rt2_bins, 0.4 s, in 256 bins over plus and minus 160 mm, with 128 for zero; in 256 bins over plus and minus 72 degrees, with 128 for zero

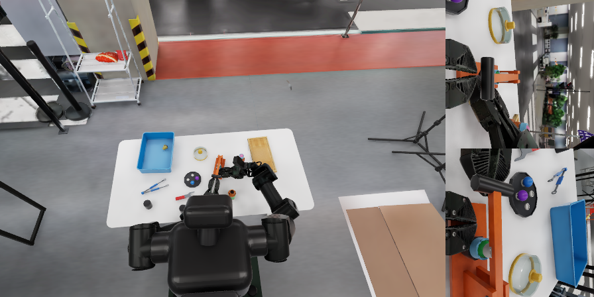R 520 -57 21, 22 82 -53, 97 -26 0, 0. L 474 -31 40, 96 -22 -15, -22 -98 0, 4. Camera -188 -29 1405, 54 -4 -84, -6 -100 1

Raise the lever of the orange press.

0 128 128 128 128 128 128 255 138 125 138 128 128 128 246
